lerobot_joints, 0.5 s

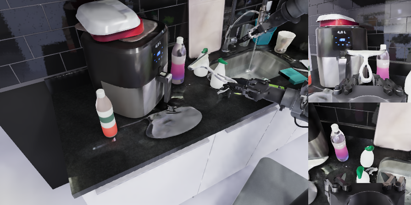R joints 59 73 -85 104 165 7 71, 559 2 463, 65 -6 -76, -9 -100 0, 88. L joints 59 -45 11 -127 -36 10 -57, 500 180 377, 99 6 -9, 6 -100 -1, 32. Camera 293 816 842, 51 -53 -68, -73 -68 -2
{"right_j1.pos": 59.4, "right_j2.pos": 72.8, "right_j3.pos": -84.5, "right_j4.pos": 103.7, "right_j5.pos": 165.0, "right_j6.pos": 7.2, "right_j7.pos": 71.0, "right_grip.pos": 99, "left_j1.pos": 59.3, "left_j2.pos": -45.2, "left_j3.pos": 11.0, "left_j4.pos": -126.7, "left_j5.pos": -35.7, "left_j6.pos": 9.6, "left_j7.pos": -57.4, "left_grip.pos": 36}

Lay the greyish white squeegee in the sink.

{"right_j1.pos": 53.7, "right_j2.pos": 74.7, "right_j3.pos": -78.5, "right_j4.pos": 99.7, "right_j5.pos": 162.4, "right_j6.pos": 6.5, "right_j7.pos": 77.1, "right_grip.pos": 100, "left_j1.pos": 49.5, "left_j2.pos": -62.9, "left_j3.pos": 20.9, "left_j4.pos": -117.3, "left_j5.pos": -26.4, "left_j6.pos": 16.8, "left_j7.pos": -53.8, "left_grip.pos": 0}
